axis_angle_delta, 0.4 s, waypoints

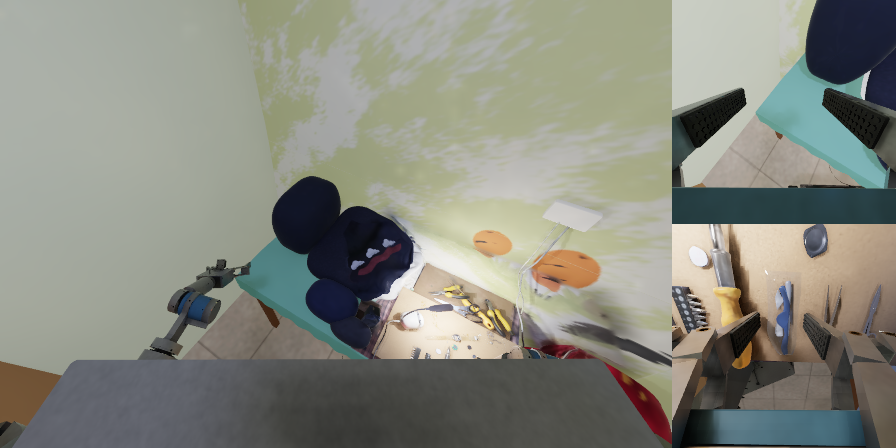R 197 -448 17, 1 0 -100, -51 -86 -1, 58. L 570 403 223, 75 1 -67, 2 -100 0, 93. Base. Camera 51 -1 1011, 69 0 -73, 0 -100 -1

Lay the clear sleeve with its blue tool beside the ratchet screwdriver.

right position: 0.1 0.4 4.6; rotation: 0.01 -0.14 0.99 0.6; gripper: 6.1
left position: 0.0 0.0 0.0
base: 0.0 0.0 0.0
